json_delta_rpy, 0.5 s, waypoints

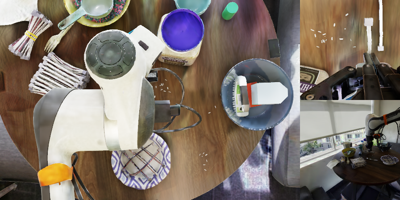R 696 4 82, -1 0 -100, -10 100 0, 4. Camera 614 -64 852, 5 3 -100, 0 -100 -3

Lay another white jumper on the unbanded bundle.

{"arm": {"position": {"x": 22.5, "y": 83.4, "z": 9.1}, "rotation": {"roll": -0.4, "pitch": -0.1, "yaw": 31.5}, "grip": 0.00}}
